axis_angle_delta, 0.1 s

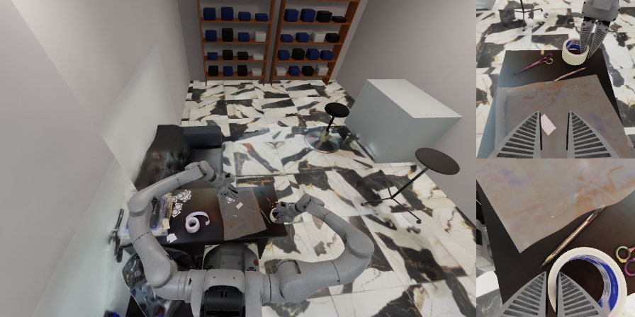R 440 -303 49, 10 37 -93, 96 -26 0, 12. L 530 -30 204, 5 -58 -81, -100 -9 0, 37. Camera -118 -26 1244, 68 -1 -73, 2 -100 3

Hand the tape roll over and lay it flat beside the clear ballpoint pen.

right position: 0.0 -0.1 -0.6; rotation: -0.77 -0.27 0.58 0.2; gripper: 0.0
left gripper: 3.8
